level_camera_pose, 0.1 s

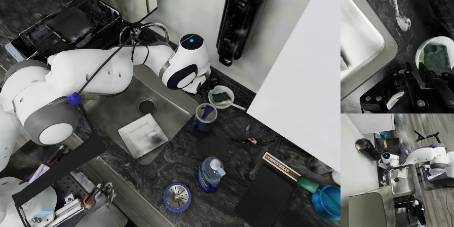R 127 854 543, 21 97 8, 95 -22 24, 21. Camera 955, -2 88 47, 100 2 0
R532713386521597508595478524021

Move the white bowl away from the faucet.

R534714386521597509595477520021
